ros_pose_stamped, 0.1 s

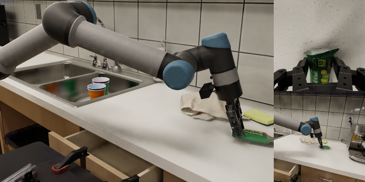R 550 -760 37, 13 -31 -94, 93 37 0, 41. Camera -258 -1106 429, 68 67 -31, 70 -71 0
pose: {position: {x: 0.5498, y: -0.7602, z: 0.0369}, orientation: {x: 0.553, y: 0.816, z: -0.095, w: 0.142}}
gripper: {position: 0.0415}

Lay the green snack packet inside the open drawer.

pose: {position: {x: 0.5212, y: -0.7262, z: 0.0836}, orientation: {x: 0.533, y: 0.831, z: -0.094, w: 0.128}}
gripper: {position: 0.0019}
